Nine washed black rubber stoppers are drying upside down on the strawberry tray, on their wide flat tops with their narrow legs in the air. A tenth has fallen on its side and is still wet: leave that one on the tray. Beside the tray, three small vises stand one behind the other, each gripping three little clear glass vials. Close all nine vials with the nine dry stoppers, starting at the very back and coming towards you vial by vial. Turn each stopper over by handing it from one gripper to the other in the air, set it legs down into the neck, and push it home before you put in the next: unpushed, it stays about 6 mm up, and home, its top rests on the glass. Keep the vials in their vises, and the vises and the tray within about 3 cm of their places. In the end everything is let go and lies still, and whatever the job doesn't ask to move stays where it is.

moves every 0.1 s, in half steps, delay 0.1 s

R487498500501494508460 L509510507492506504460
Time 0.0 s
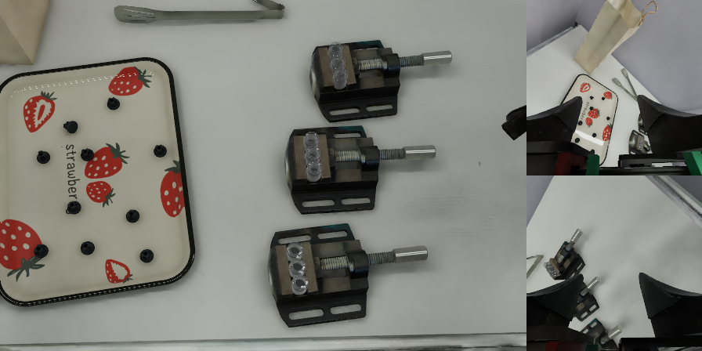C568 R591674336522563575573540445087 L418631317470519594568435535086

R473496502502486517460 L519520512485512506460
R450494502503478528460 L536540526476520512460
R434490504504472536483 L551550532472528516477
R418486504505470542488 L561550535471534518481
R411484507505468545500 L561550535472534519492
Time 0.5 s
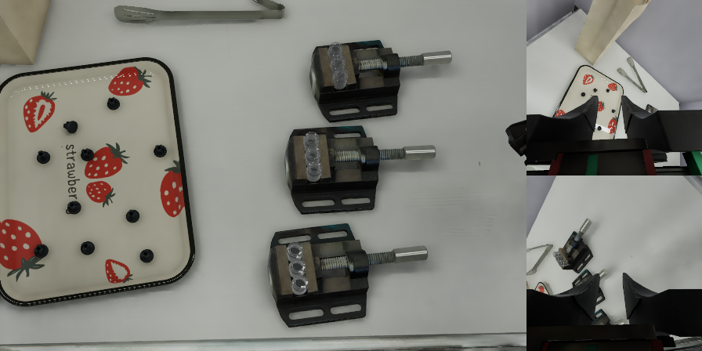C568 R585674336508564577573549452035 L422639321477531592573442538030

R428484505504476536500 L546532526480524515500
R427484506504476536500 L547528524483524515500
R421482507506474538500 L547526527483526515500
R430484509505478532500 L538514522489522511500
R424482509507474533500 L543518529487524513500
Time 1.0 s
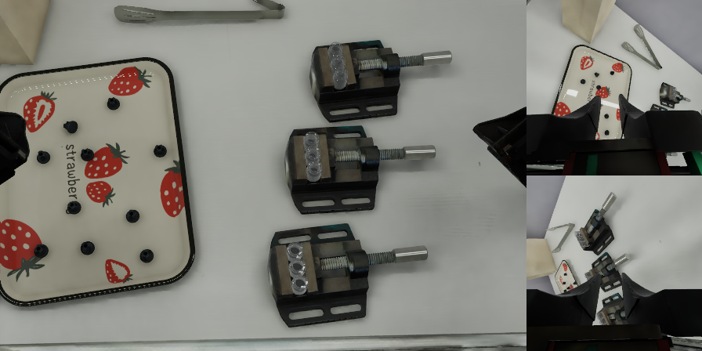C568 R573673336483562577567564462033 L432652328488548587583457535026

R421480510508474535500 L549518531486526512500
R431482510508478532500 L545504527493524509500
R426480510508476535500 L547510534490524510500
R421476510510474536500 L548516535489526511500
R431476510511476531500 L544506535493524509500
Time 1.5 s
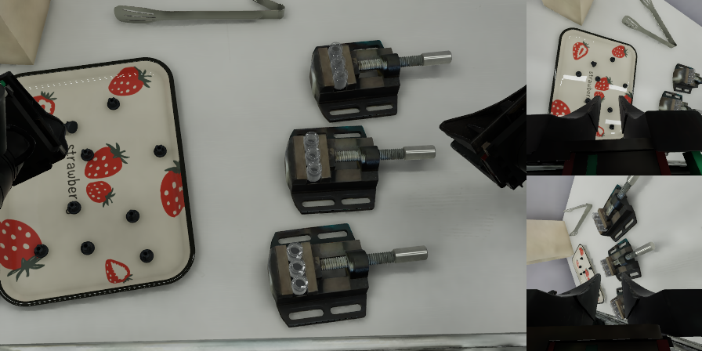C568 R562672337463556574558576471033 L440662333495560580590467530026

R425474508510474533500 L548514535490526510500
R423472508512472537500 L550516537487528510500
R433474508511476531500 L544502537494524508500
R427474506510474536500 L549516538488526509500
R424468506512474537500 L550524534484528510500
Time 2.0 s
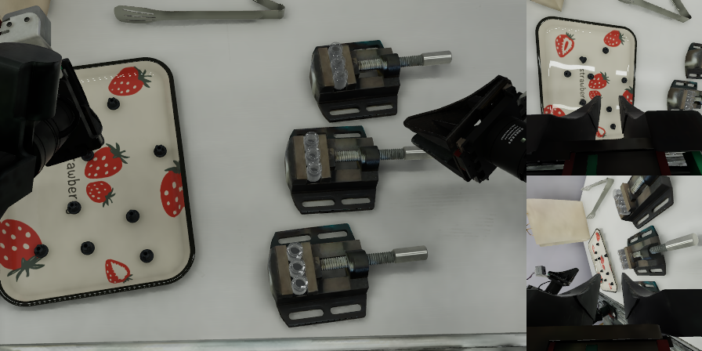C568 R550672338444547569547586479033 L448672338501571570595477522026

R434468507511476531500 L545512533489524507500
R428468505511474534500 L548524533485526509500
R425464505512474537500 L548530530484528510500
R434466504513476533500 L542518530488524509500
R433466501511474534500 L543528529485526509500
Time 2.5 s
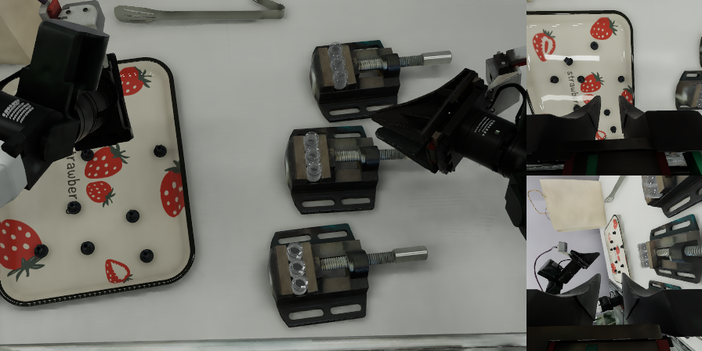C568 R538670339429534561532594486033 L456681344505580560598485512026

R438462502513476533500 L538526522485526509500
R438462502514476531500 L539524525485526509500
R454468497512482524500 L531510519491520505500
R462468496512484524500 L524508511491518505500
R467468497513484523500 L520504510491518505500
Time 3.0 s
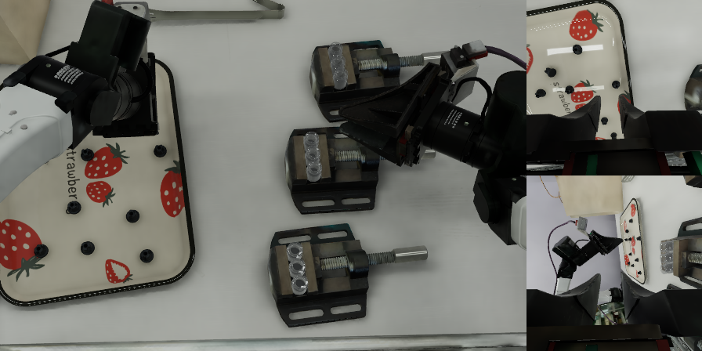C568 R528669340418521553518598490033 L462690348506587549600492502026

R464472497511482521500 L520504513491518505500
R465478493510482520500 L519508512491518505500
R471474492511484519500 L516506505491516505500
R477472494510488516500 L515498504493514502500
R479474494509488515500 L515494507495514503500
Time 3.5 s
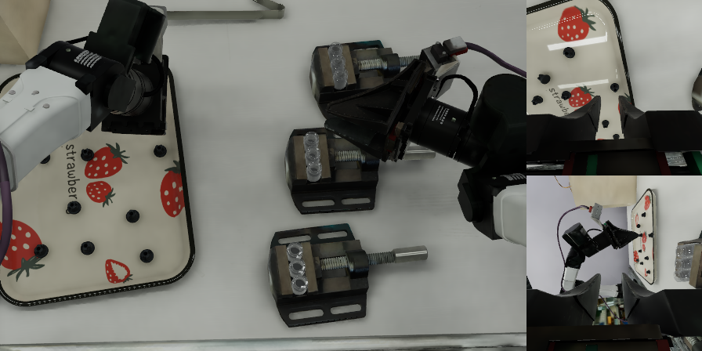C568 R523668341413510548508599493033 L464695350506590542600495496026

R479476494507488513500 L513496505495514503500
R477478494507488513500 L513500505495514503500
R478480496509490512500 L510498503496512502500
R482478496508492509500 L509492502497510500500
R490478497511494506500 L510486503500508500500
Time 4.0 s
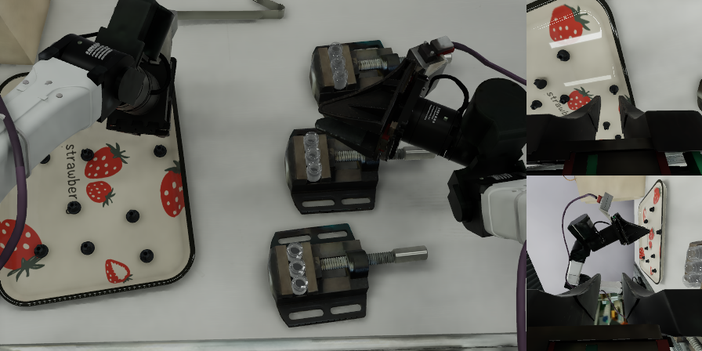C568 R521667340410505544502600493033 L465698350506592538600497492026

R493478499509496505500 L511482506501506498500
R493482499508496503500 L509482507501506498500
R493484499508496503500 L509484505501506498500
R493486499506498502500 L508486506
R494490501 L504492501
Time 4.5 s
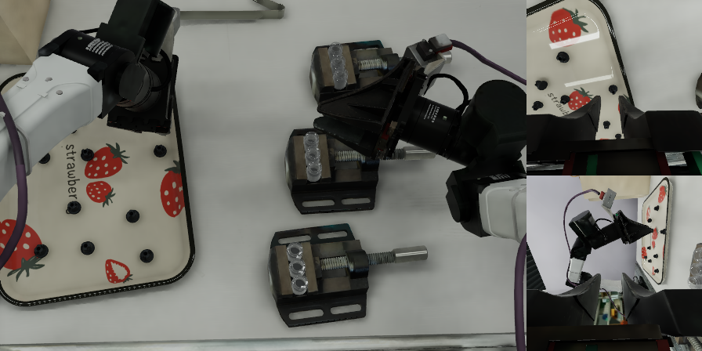C568 R520666340410502543500600495033 L465696351507592538599497490026

R498492503 L501496498
R499492504
R501494506
R499496504
R500498503
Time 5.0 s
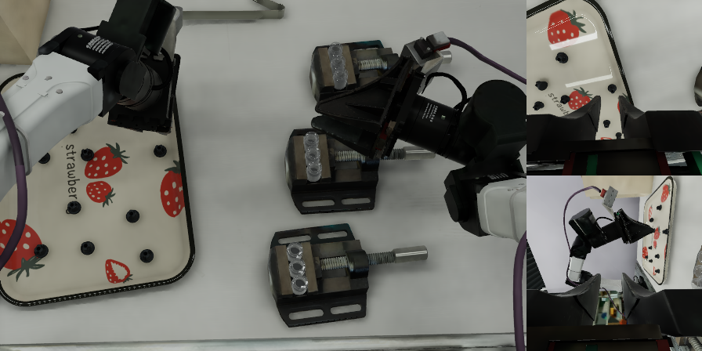C568 R519665340409501542500600497033 L466696351508592537599496488026

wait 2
L503504500
L504508498499500502500
L507516495496500502500
L505524494495498503500
L503530492492498504500
L501532493492498504500
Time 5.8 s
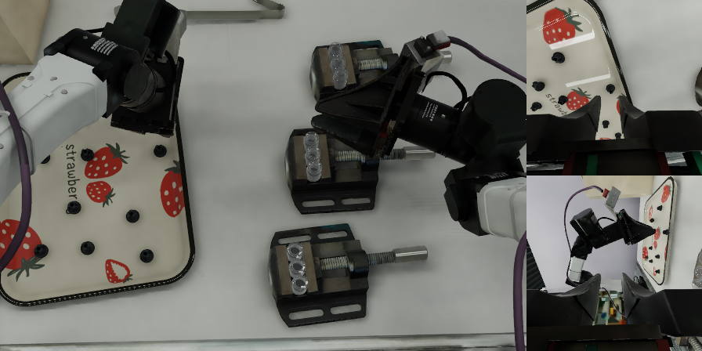C568 R519665340409501542500600497033 L467697350508593536599497487026

L499532494492498504500
L499530494492496504500
L499524494495496503500
L499520494495496503500
L498518496495496503500
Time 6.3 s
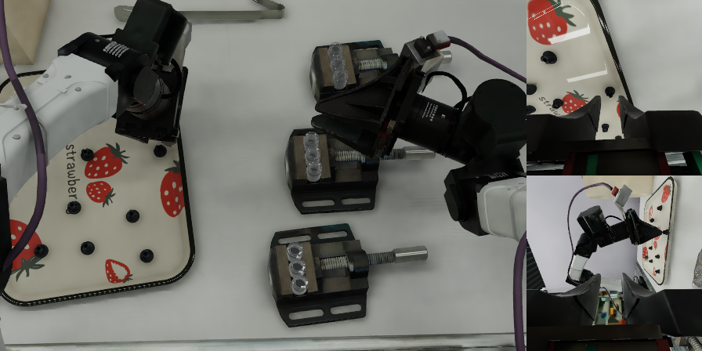C568 R519665340409501542500600497033 L467702349506595532599498487026

L498520496493496502500
L498522496493496502500
L498520496493496502500
L497512498
L497506498
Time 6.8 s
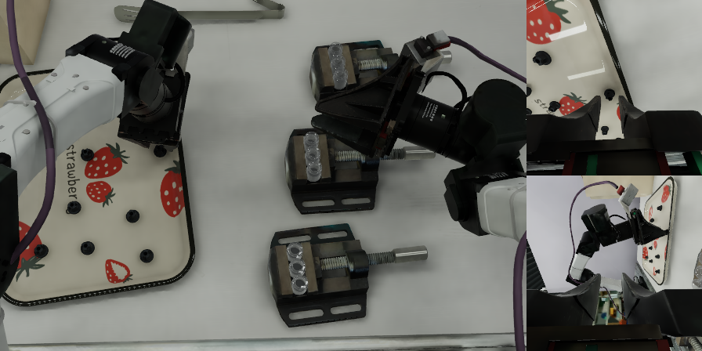C568 R519665340409501542500600497033 L467705348505596529599499487026

L496504499
L497502500
L496504499
L497504500
L497504500
L498504499
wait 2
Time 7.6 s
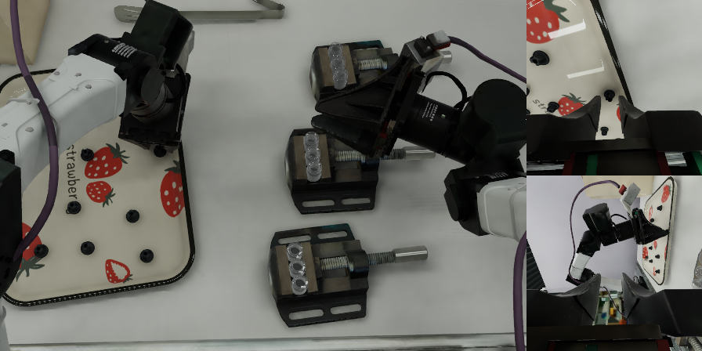C568 R519665340409501542500600497033 L467706348504596528599499487026

hold
R497500500500500500508 L497498500500500500475
R497502500500500500508 L497500500500500500475
R493504499500500500506 L497500500502500501484
R490506500 L500500500502500501491
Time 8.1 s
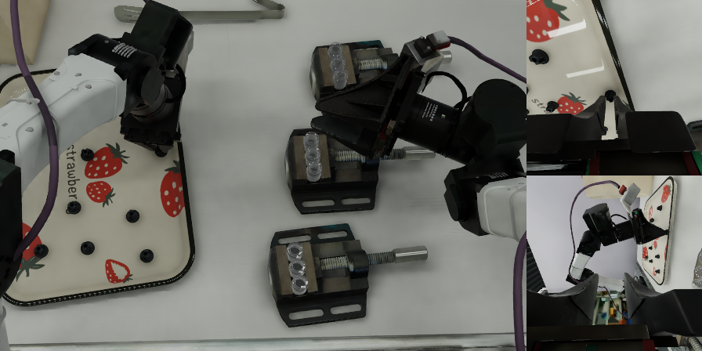C568 R519665340409501542500600497040 L467706348504596527599499488011

R484508500 L500500500502500501491
R485510503 L499498502502500501491
R485512506 L500488503504500498491
R487510507 L501476506507500498491
R487508507 L502460507511500496491
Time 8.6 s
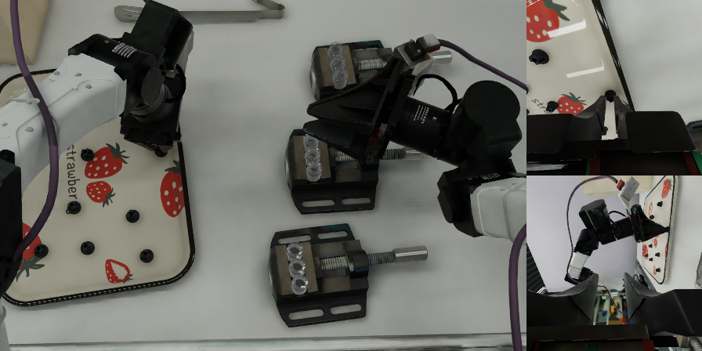C568 R517666339409502540500600496040 L467706348504596527599499488010

R487506507 L503444510515500494491
R485506509504504501500 L504438511514500483491
R485504509504504501500 L505434509512498471491
R485502509504504501500 L508432503508498458491
R485500509506506502500 L508436499502498448491
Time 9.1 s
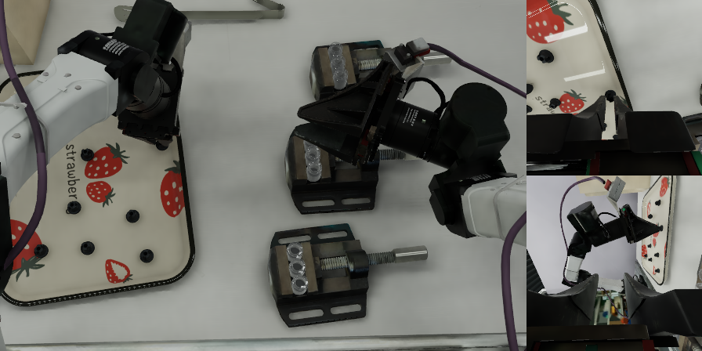C568 R514668339409503540500600494040 L468701349509595531599494488010

R485502509506506502500 L513436490499498443491
R485502509506506502500 L522436484497500439491
R485504509504504501500 L533434477498502438491
R487502507507504501500 L538432477498504435491
R485500509507504501500 L540432475499504433491
